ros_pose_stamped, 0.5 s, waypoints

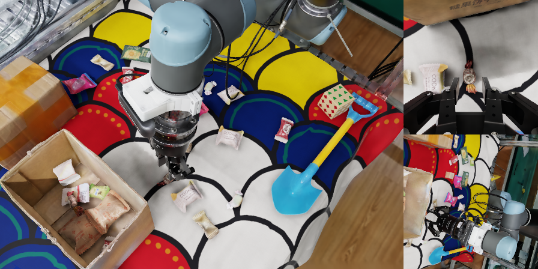R 574 105 59, 10 -3 -99, -25 -97 0, 36. Camera 784 327 744, -41 -28 -87, -62 79 4
pose: {position: {x: 0.5741, y: 0.1045, z: 0.0589}, orientation: {x: 0.990, y: -0.128, z: 0.053, w: 0.008}}
gripper: {position: 0.0363}

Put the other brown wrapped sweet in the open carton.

pose: {position: {x: 0.5746, y: 0.1044, z: 0.0136}, orientation: {x: 0.992, y: -0.128, z: -0.003, w: 0.000}}
gripper: {position: 0.0236}
